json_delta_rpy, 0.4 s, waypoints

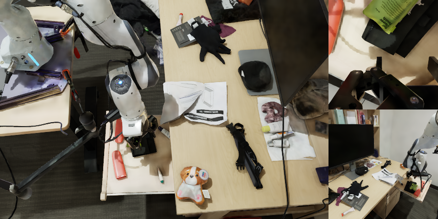R 431 -424 5, 16 -20 -97, 78 62 0, 70. Camera 460 -835 1071, 5 46 -89, 99 -11 -1

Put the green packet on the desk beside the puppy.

{"arm": {"position": {"x": -36.3, "y": 53.5, "z": 10.0}, "rotation": {"roll": -1.9, "pitch": -1.5, "yaw": -31.5}}}
